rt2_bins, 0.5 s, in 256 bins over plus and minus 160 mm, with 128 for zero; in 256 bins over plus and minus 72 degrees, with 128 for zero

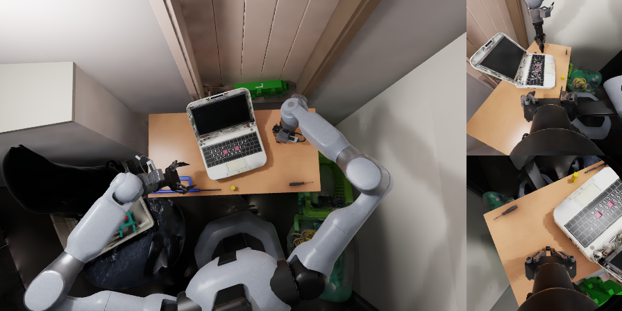R 463 -344 20, -13 12 -98, 64 77 0, 14. L 425 52 126, -1 -65 -76, -100 -4 4, 87. Camera 284 -81 1363, 13 -4 -99, -31 -95 0

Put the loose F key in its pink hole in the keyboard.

0 137 203 174 129 127 90 255 128 128 128 128 128 128 10
